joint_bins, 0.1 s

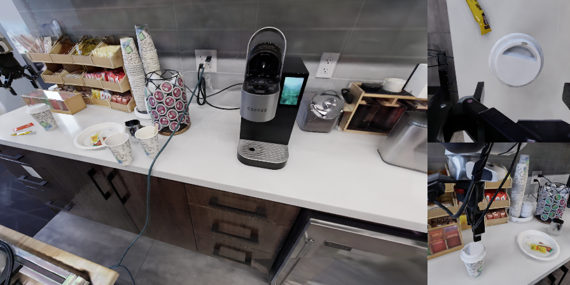R joints 60 41 -25 -73 18 110 123, 541 501 207, -1 1 -100, 100 0 -1, 87. Camera 57 -590 495, 75 26 -61, 31 -95 -3

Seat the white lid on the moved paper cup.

128 128 128 128 128 128 128 254
